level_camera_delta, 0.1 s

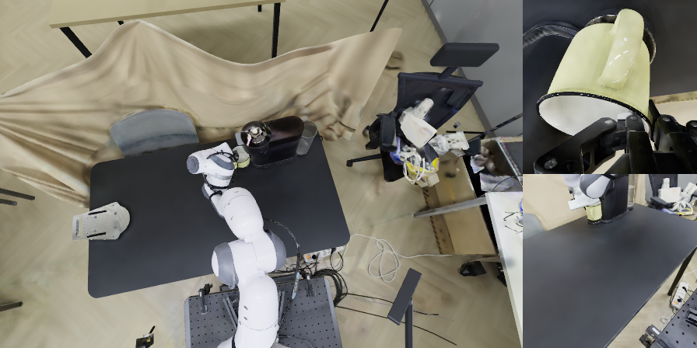R -141 1143 493, 35 80 49, -91 18 36, 11. Camera 1258, 0 95 31, 100 0 0

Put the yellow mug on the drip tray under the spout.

R497513504501499503489
